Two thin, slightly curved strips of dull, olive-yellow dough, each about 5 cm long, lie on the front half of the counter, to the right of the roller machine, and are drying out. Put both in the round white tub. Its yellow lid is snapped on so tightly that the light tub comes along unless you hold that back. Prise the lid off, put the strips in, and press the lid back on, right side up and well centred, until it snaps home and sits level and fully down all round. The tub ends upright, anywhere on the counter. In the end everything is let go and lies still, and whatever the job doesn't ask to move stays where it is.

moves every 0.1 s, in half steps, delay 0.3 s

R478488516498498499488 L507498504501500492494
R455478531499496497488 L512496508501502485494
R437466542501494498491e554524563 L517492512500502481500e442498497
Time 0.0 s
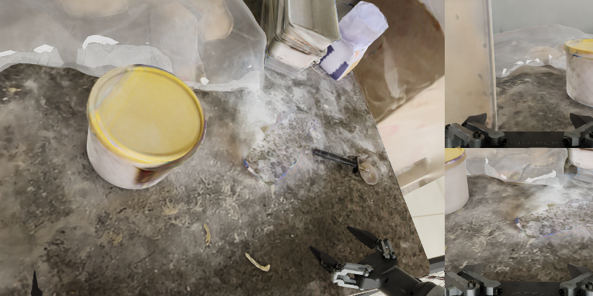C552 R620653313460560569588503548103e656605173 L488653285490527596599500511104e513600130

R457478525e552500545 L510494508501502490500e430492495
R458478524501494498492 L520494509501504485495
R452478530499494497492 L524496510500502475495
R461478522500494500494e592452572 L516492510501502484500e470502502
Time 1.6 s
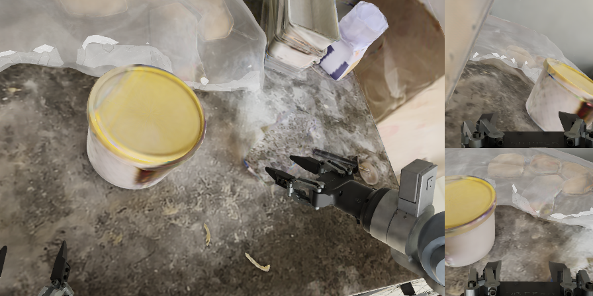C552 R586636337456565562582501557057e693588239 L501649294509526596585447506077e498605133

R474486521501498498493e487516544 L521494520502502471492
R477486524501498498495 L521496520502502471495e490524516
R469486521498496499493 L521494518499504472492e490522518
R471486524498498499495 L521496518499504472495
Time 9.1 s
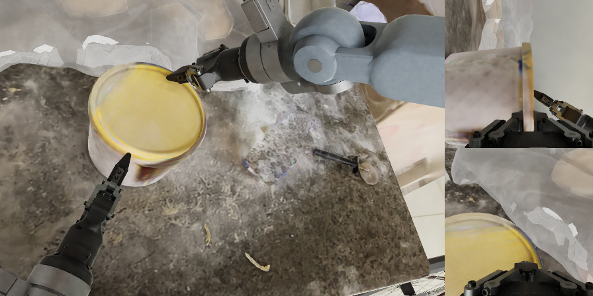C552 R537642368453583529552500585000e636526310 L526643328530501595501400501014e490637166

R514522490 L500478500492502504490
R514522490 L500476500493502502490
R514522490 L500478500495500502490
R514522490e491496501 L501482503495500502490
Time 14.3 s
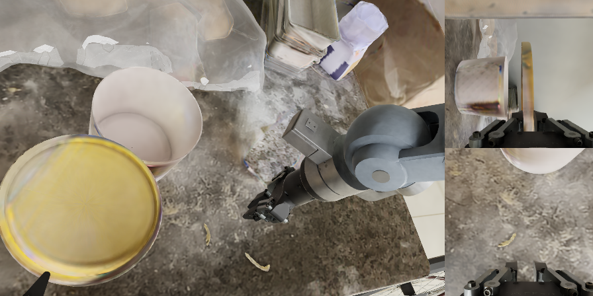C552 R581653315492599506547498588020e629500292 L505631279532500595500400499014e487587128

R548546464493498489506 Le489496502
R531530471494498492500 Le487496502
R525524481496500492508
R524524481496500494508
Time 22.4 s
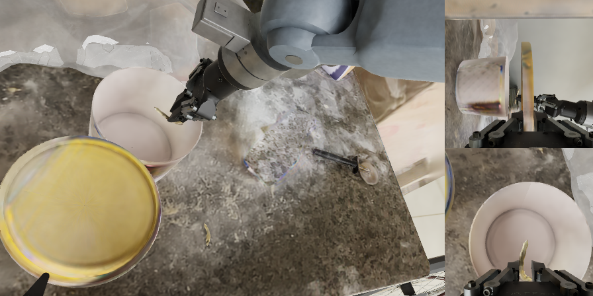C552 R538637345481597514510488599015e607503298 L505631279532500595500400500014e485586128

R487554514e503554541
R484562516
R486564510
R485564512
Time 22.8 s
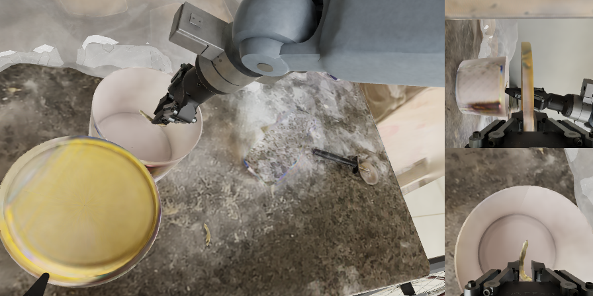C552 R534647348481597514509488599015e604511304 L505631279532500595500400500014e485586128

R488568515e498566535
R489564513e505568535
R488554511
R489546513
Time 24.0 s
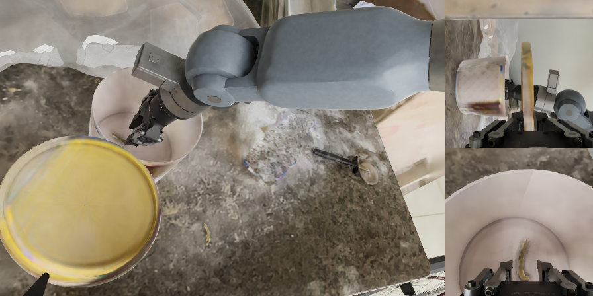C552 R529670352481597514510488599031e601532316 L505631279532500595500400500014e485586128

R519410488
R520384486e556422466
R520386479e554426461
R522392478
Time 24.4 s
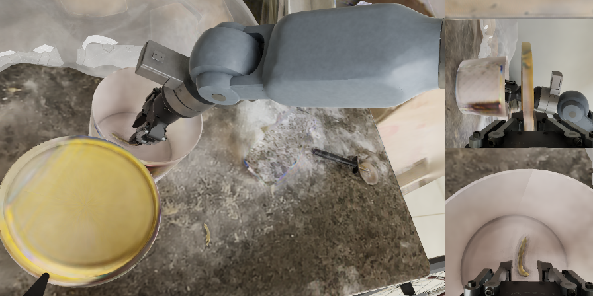C552 R531662352481597515510487599031e604526313 L505631279532500595500400500014e485586128

R525398477
R535428466499510502500
R543454454497520503500e530440449
R538478458495516502500e506446453
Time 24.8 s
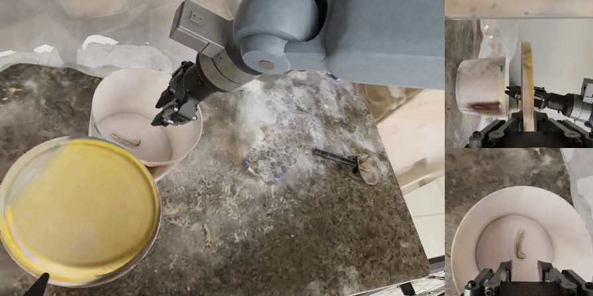C552 R535643349481597515510487599031e613513306 L505631279532500595500400500014e485586128

R540490463500518500500
R550500454499524502500
R553502444495522502500
R552506446495524502500e514466460
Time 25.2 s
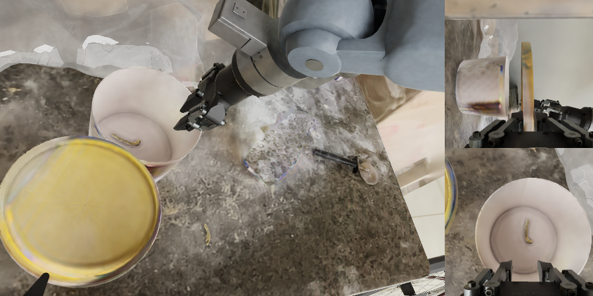C552 R543633341480597516525489596031e620502297 L505631279532500595500400500014e485586128

R551510446497526503500e504464459
R550512452498522499500
R545526454497524501500
R540538457497528503500
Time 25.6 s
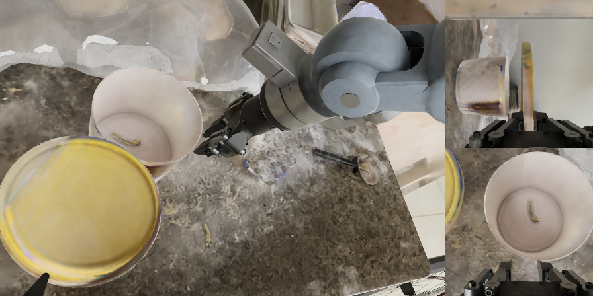C552 R553634331481597518543492590031e625498291 L505631279532500595500400500014e485586128

R535538459495522502500
R531546464495520502500
R530556468497524503500
R529560466495524502500
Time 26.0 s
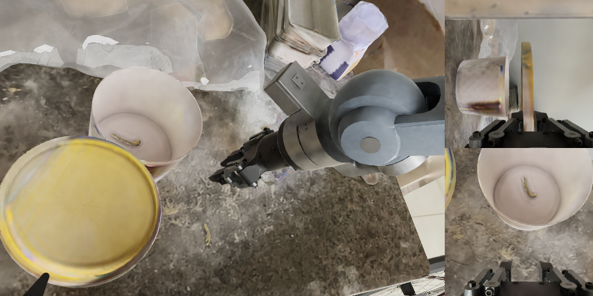C552 R561640323482596519558494581031e626497290 L505631279532500595500400500014e485586128

R526562467495524502500
R528562469495524502500e516554546
R526560469494522500500e525558545
R512538477496514501500
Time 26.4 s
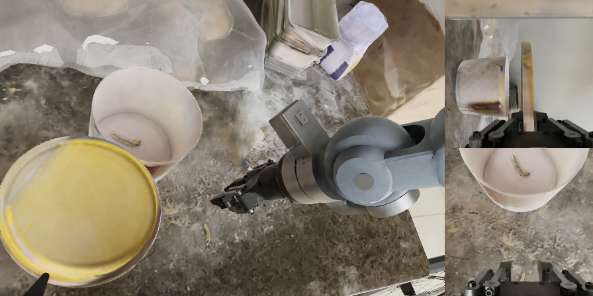C552 R566650319483596521570497571031e627501294 L505631279532500595500400500014e485586128

R508528482497510503500
R512528485499512504500
R514530484497512501500
R512524485496510499500e521536518
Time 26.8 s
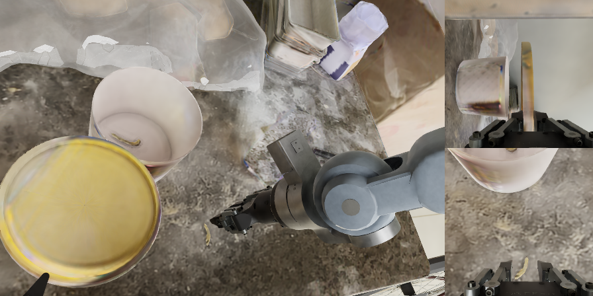C552 R570660315484596521579500561031e630511302 L505631279532500595500400500014e485586128

R508520488498508499500e526536515
R503516491499506502500
R503512492
R504510493497504501500
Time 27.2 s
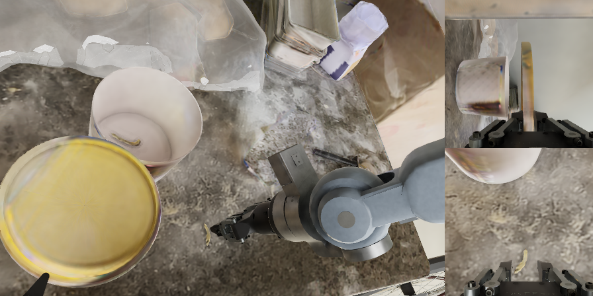C552 R572665313486597521584500554031e632516305 L505631279532500595500400500014e485586128

R506512494e519522507
R506512494500506500500e521526507
R502510494
R500504494
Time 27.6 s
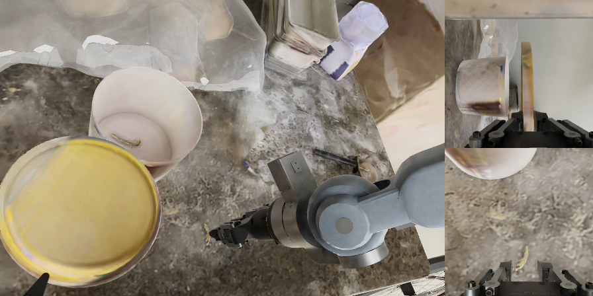C552 R573667312485597521585502553031e634519307 L505631279532500595500400500014e485586128

R499502497
hold
hold
hold
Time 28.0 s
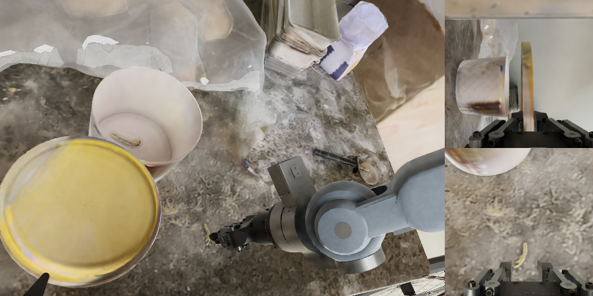C552 R573669311486597522586501551031e635523308 L505631279532500595500400500014e485586128

hold
R496510507500514500500
R488522515500526500500
R490526509500516500500e510548520
R496524505e521546513
R501520498
R498514499
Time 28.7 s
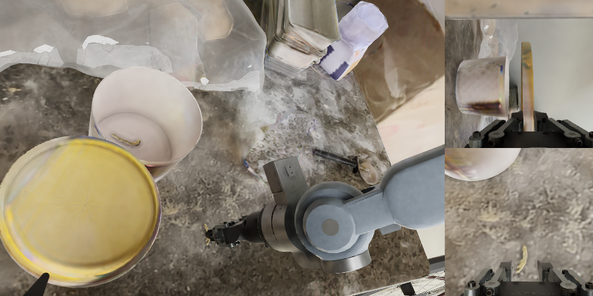C552 R572671313488597523591501541031e634527310 L505631279532500595500400500014e485586128

R499510502
R499510502e518522502
R500506500500500500468e519520500
R501502498497500501468
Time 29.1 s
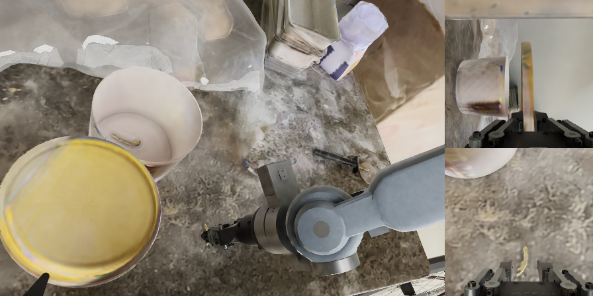C552 R572675313488597523592501540031e637533312 L505631279532500595500400500014e485586128

R500500500499500502479
R499500502500500500490
R500500500500500500490
R500500500500500500490
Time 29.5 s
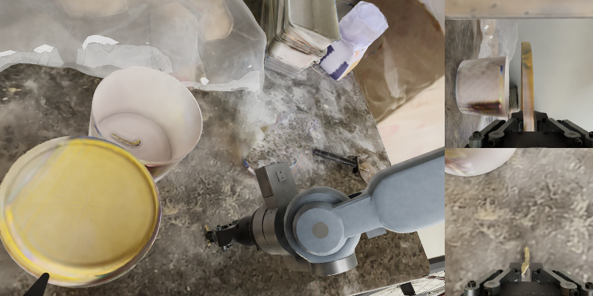C552 R572676313488597523591502541011e639535312 L505631279532500595500400500014e485586128

R493454508
R487406514
R467386529501494503490e557456456
R460394535499488502490e555476464
R453398545499488504490
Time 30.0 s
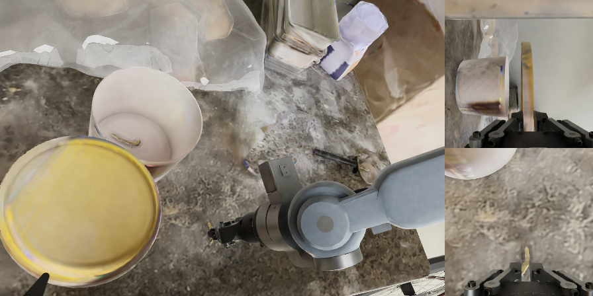C552 R571667314489597522592502540011e642531309 L505631279532500595500400500014e485586128

R450398553501486503490
R449398554501486503490e510480482
R448398552499486502490e508488488
R469438536501494504490
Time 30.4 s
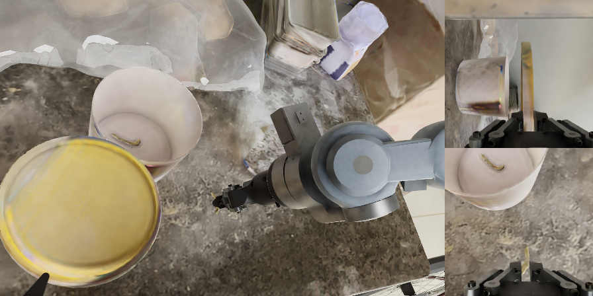C552 R563647321486597519587503549010e649524303 L505631279532500595500400500014e485586128

R487478519
hold
hold
hold
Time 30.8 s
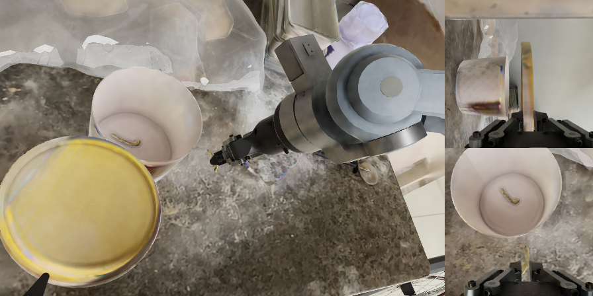C552 R557634327483597518584504554010e649521301 L505631279532500595500400500014e485586128

R478500520498496499491
R458500541498492499491
R453498551500492500491
R455500552499494502491
R449500554499492502491
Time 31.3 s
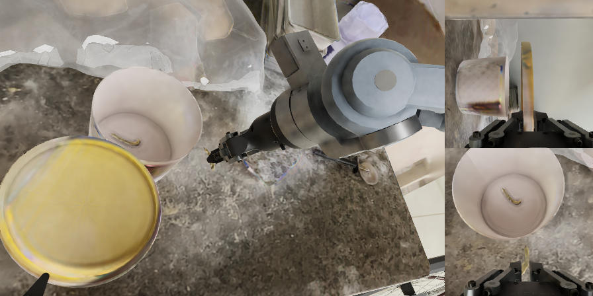C552 R553634330483597516582505557010e646522303 L505631279532500595500400500014e485586128

R455498550499494502491
R454508548499494502491
R453522549500492500491
R467520535
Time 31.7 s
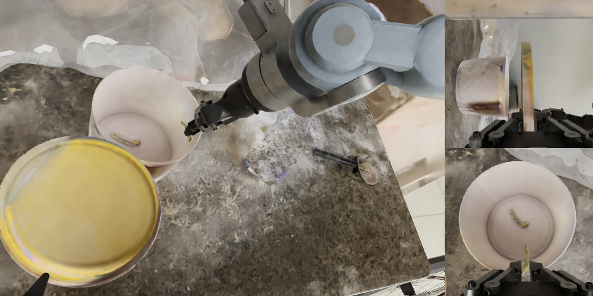C552 R543634340481597515579506561010e637524308 L505631279532500595500400500014e485586128

R476534526e459508513
R476552521e456514517
R485552514
R487554513
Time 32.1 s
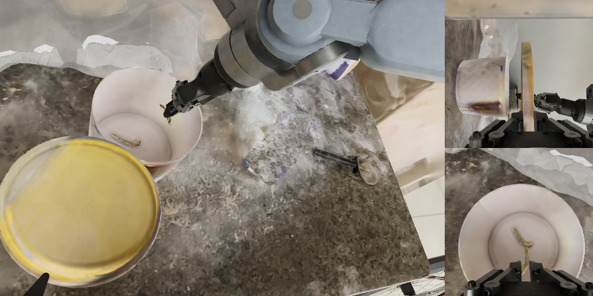C552 R536639347480597514577506564010e629528312 L505631279532500595500400500014e485586128

R485562512
R489564507
R489564509
R485568512e468536514
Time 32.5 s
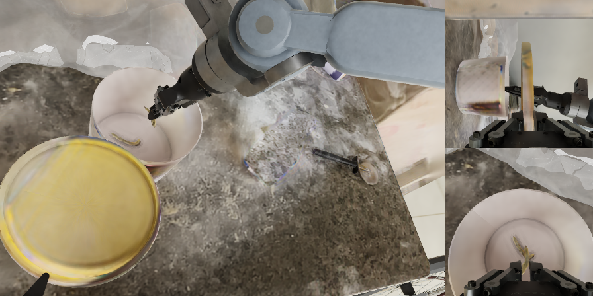C552 R533651350481597514576506564010e622532315 L505631279532500595500400500014e485586128

R489564509e468534512
R490552509
R490548509
R494530504498500499523
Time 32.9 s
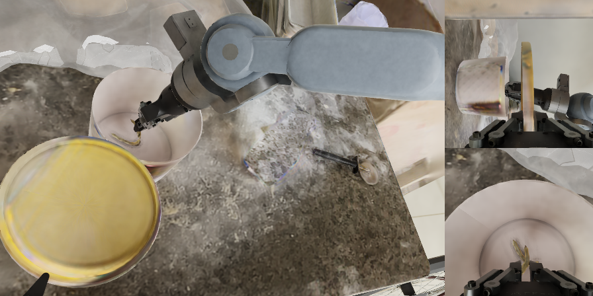C552 R530662351481597514576506564010e618539318 L505631279532500595500400500014e485586128

R499510502498500499523
R499498504500500500518
R497498501500500500506
hold
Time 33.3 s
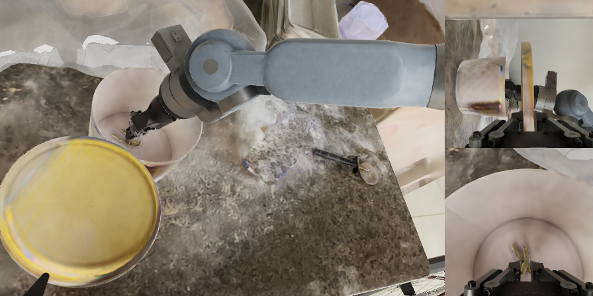C552 R529670352481597513577506564026e614544320 L505631279532500595500400500014e485586128

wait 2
R506470496
R511440491
R513432494
R513436492502498501494
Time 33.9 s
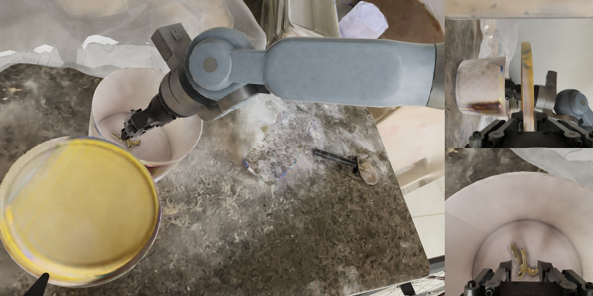C552 R529669352481597513577506564032e614543319 L505631279532500595500400500014e485586128

R515434488500498500494
R514434490500500500495
R513434492502500501494
R516432491
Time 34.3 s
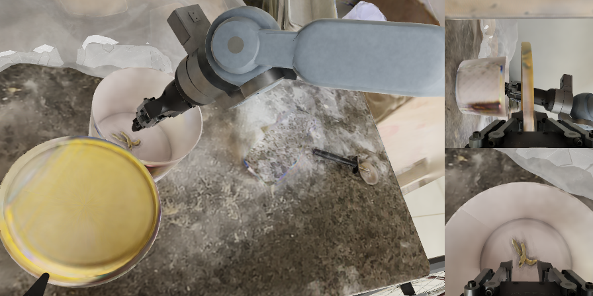C552 R532656350481597513576506564029e619535317 L505631279532500595500400500014e485586128

R514436490
R508442494504500501492 L512500527
R506444496506500502492e512452472 L523500557496500501490
R504442495508500503494e510450470 L529490569
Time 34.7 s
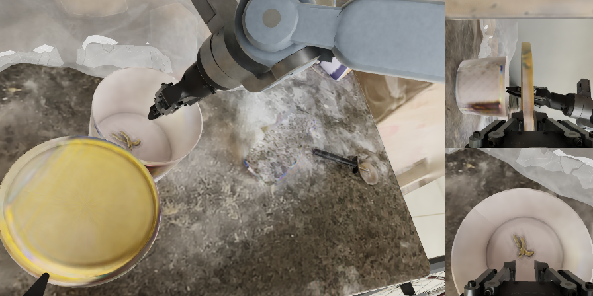C552 R535641349480597514576506564022e625526312 L505631279532500595500400500014e485588129

R498448499516500503484 L531486570499500502490
R496456501521500505485 L529490569497500501490
R492458499521500505492 L529488569497500501490
R497474497511500504500 L529488569497500501490
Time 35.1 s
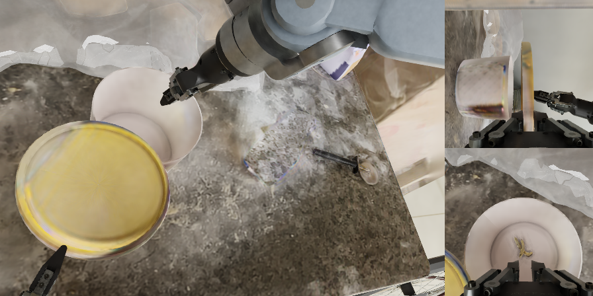C552 R535631348479596519576505564012e627519308 L509633289532504595501400504014e483597133

R499492496 L531488570
L529488569498500499490
L527494569496500501490
L527492569497500501490
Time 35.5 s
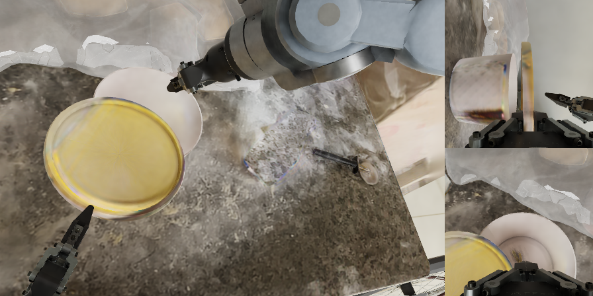C552 R534624348476593529577500564000e630515305 L515632303532508595502400507014e482612142

Re493490496 L525494564497500501490
Re494488494 L515496541
L514496534
L514500534497498501490
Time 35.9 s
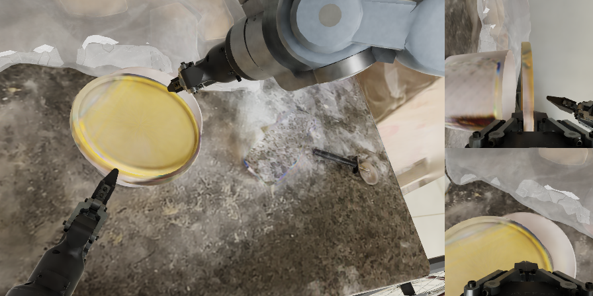C552 R534624348476593529577500564000e630514305 L521632316532511594503401510014e483626155

L512498534
L510496527
L507500522
L507500517498500499490
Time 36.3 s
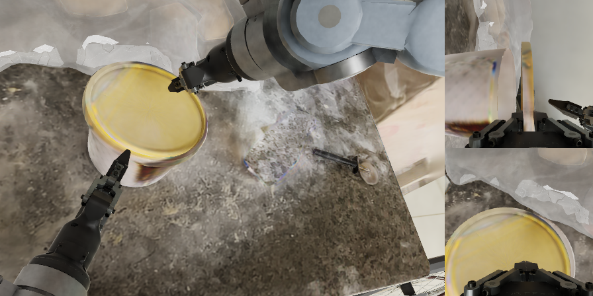C552 R534624348476593529577500564000e630513304 L524631324531512594504401512014e484634164

L506500515
L504498512
Re493490496 L504498512
Re491490495 L506498513
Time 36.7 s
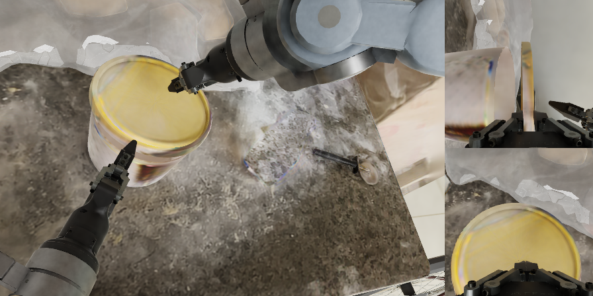C552 R534624348476593529577500564000e629513304 L525631327531513594504401513014e485637168

L504498512497500501490
L502500507
L501496504
L502496501
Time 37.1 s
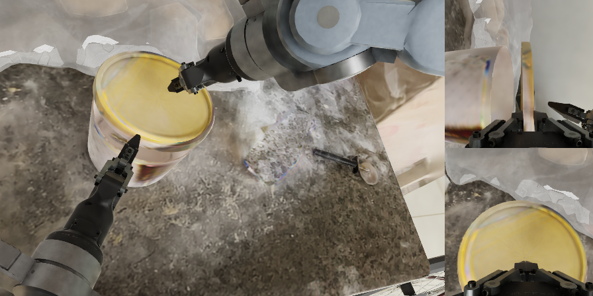C552 R534624348476593529577500564000e629512303 L526632330531514594504401513014e486638171

L502496501
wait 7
R499510502 L500512500
R497520501 L502526501
R499528502 L500538500
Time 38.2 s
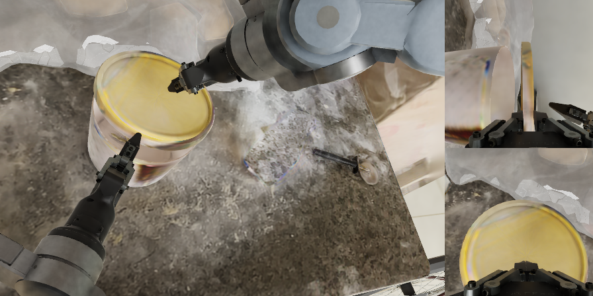C552 R534624348476593529577500564000e628512304 L526631330531515594505401514014e486639172

R499526502 L501540498
R499526504 L497526490
R497526503 L496516482
R499526504 L493508478
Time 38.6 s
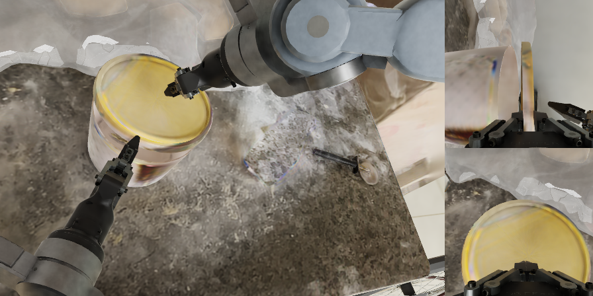C552 R533628348476593529577500564000e627514305 L526635331531514594504401513014e486639171

R499526504 L493504478
R499526504 L494514485507500498490
R497526503e499526516 L497526490514500496490
R499526502e501528515 L498534495
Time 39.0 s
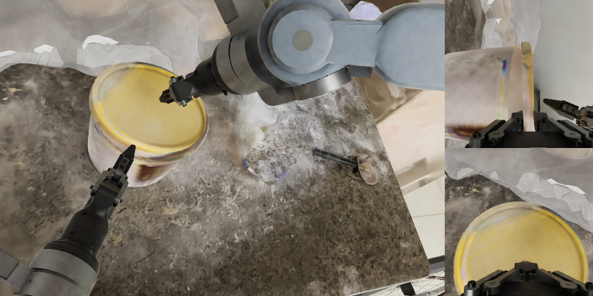C552 R533634349476593529577500564000e626517307 L525637327531514594504401513014e486637167

R499524502 L499524496
R501518504 L501510498497500501514
R501514504 L501510498497500501508
R504516501 L499508496500500500520
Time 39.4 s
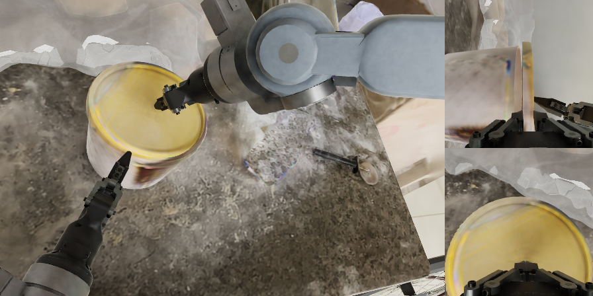C552 R532638349476593529576500565000e625520309 L525639326531507595502400507014e487635165

R504514501 L498510493500500500514
R504516499 L496510486500500500514
R503516499 L495512479499500502507
R503516499 L486514461502500501509
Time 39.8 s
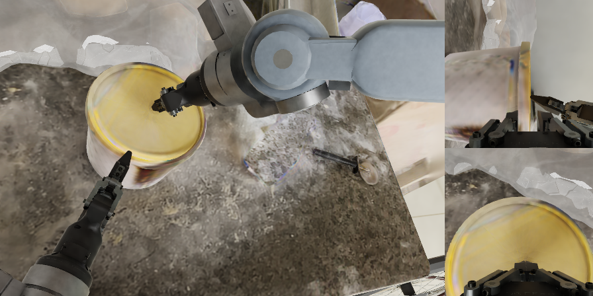C552 R532640349475592529577500564000e625521310 L525640326531507595502400507029e487635164

R503518497e503518510 L480510447507502498506
R503512499e506518508 L478516440507502498509
R505514498 L478520440507500498506
R507494498 L488516462
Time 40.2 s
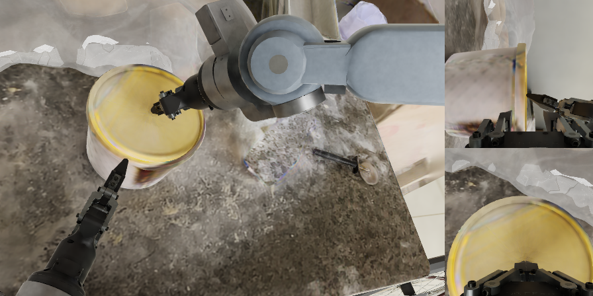C552 R532642349475592529577500564000e624523311 L523641320531504595501400504042e486631159

R508474496 L496514488
R511452491499500497520 L498504499
R510442491500500500520 L498504499
R510448491502500501517e531484483 L500504500
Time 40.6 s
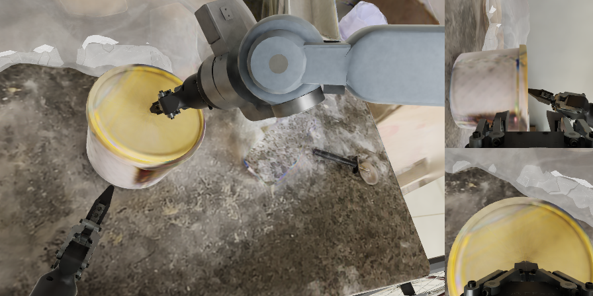C552 R532641349475593529577500564000e626523311 L520642311531500595500400500049e485624151

R508470494502500501505e522494493 L498504499
R505478491500500500521 L498504499
R507476492500500500521
R508474496500500500515
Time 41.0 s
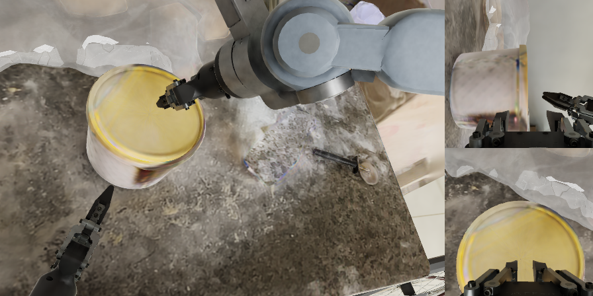C552 R534632347476593529577500564019e630519308 L520642311531500595500400500049e485624151

R508480496
R505484498
R503486497
R503486499
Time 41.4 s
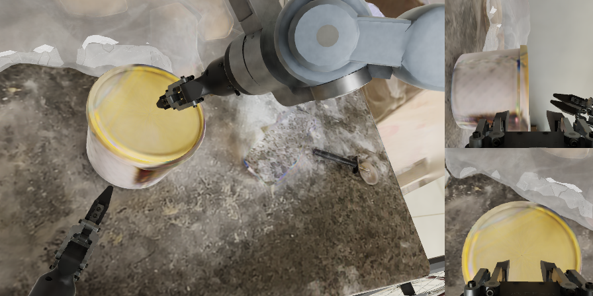C552 R535627346476593529577500564040e632517306 L520643311531500595500400500049e484624151

R504486499
R504488499
R504490499
R503494499
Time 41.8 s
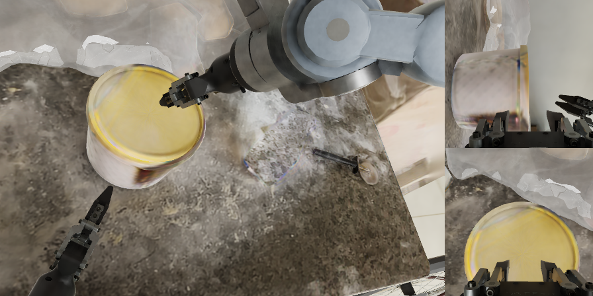C552 R535625345476593529577500564040e633515305 L520643311531500595500400500049e484624151

hold
hold
hold
hold
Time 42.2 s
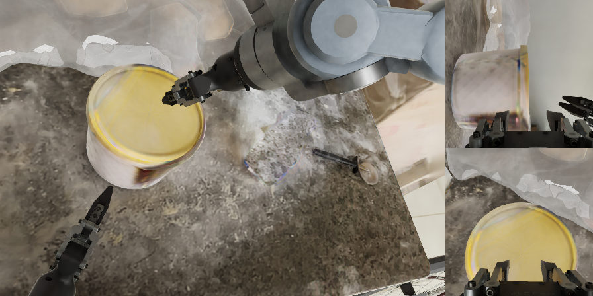C552 R536624345476593529577500564040e634515304 L520643311531500595500400500049e484624151

hold
hold
hold
hold
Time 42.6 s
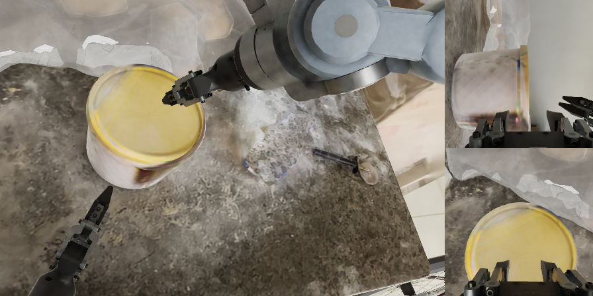C552 R536623345476593529577500564040e634515304 L520643311531500595500400500049e484624151

hold
hold
hold
hold
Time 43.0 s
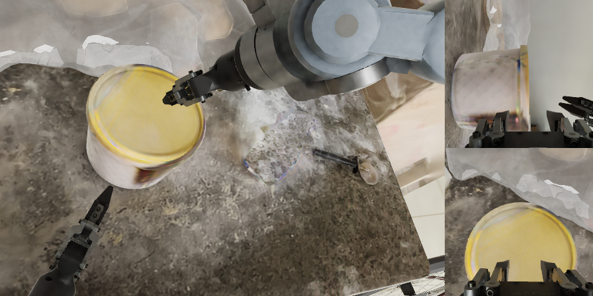C552 R536623345476593529577500564040e634515304 L520643311531500595500400500049e484624151

hold
hold
hold
hold
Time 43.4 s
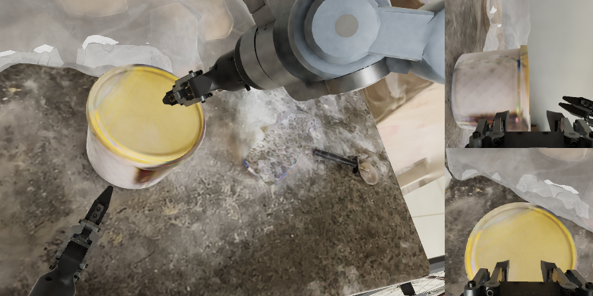C552 R536623345476593529577500564040e634515304 L520643311531500595500400500049e484624151

done
